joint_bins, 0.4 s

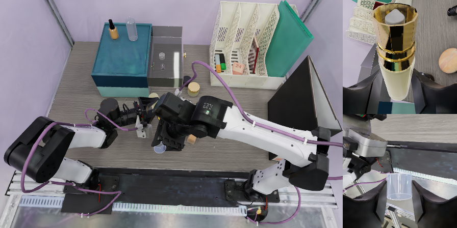R joints 69 87 87 -62 2 80, 99 43 215, 19 42 -89, -14 -88 -45, 37. L joints -25 83 17 59 45 66, 285 70 141, 35 -93 -8, -47 -10 -87, 41. Camera -128 7 834, 48 1 -88, 4 -100 1

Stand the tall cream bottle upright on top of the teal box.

128 128 128 128 128 128 0 128 129 129 127 128 128 0
